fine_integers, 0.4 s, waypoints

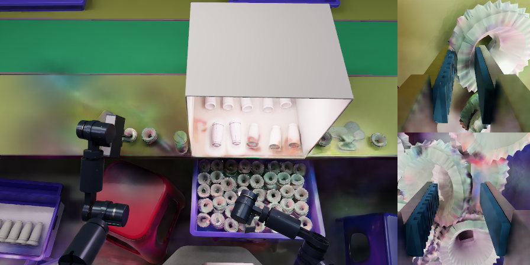R 332 -141 -207, -10 -7 -99, -98 -14 10, 30. L 613 376 41, 33 -21 -92, 93 -11 36, 14. Camera 74 48 1158, 46 2 -89, 2 -100 -1
33179,-14097,-20692,22904,-19771,-407,3022,61282,37619,4145,20875,17935,1645,1357

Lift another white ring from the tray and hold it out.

33098,-14207,-21433,22894,-19773,-400,0,61309,37588,3296,20890,17905,1676,0
